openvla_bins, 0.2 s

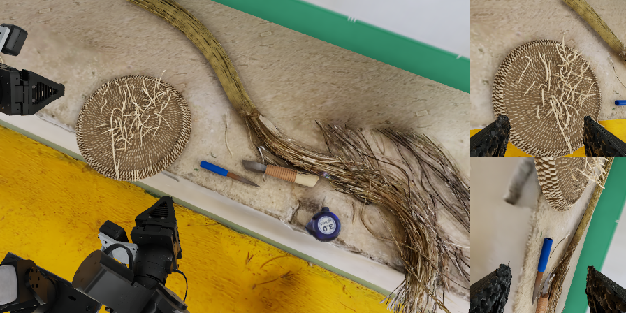R -120 100 683, 10 -65 75, -1 -75 -66, 56. L -318 -117 646, 54 -17 83, 83 26 -49, 55. Camera 749, 0 -33 -94

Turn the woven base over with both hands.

117 132 140 145 127 120 152 128 128 128 128 128 128 150
